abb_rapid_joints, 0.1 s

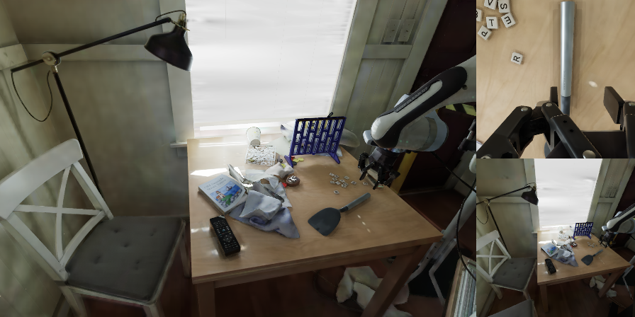R joints 27 10 -56 -144 23 155 -127, 419 -258 135, 11 -3 -99, -97 21 -12, 53. Camera 283 604 671, 58 -62 -53, -71 -70 3
MoveAbsJ [26.6,9.6,-56.3,-144.0,22.8,154.8,-126.6], vmax, fine, tool0;
g_MoveTo 53.2;

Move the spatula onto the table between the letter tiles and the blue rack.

MoveAbsJ [25.1,9.8,-55.4,-143.0,24.6,154.8,-129.0], vmax, fine, tool0;
g_MoveTo 53.7;
